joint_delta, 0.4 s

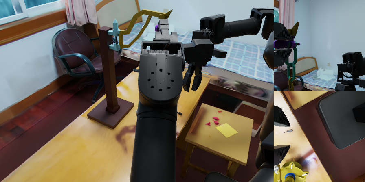R joints -95 -76 98 -115 -11 -25 77, 357 -199 176, -7 32 -95, 45 86 26, 44. L joints -72 68 -44 -132 9 2 -26, 427 20 528, 51 -86 0, 0 0 -100, 20. Camera 149 592 760, 43 -66 -61, -84 -55 0

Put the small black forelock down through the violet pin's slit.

R525538524461643523468508 L500500500500500500500497
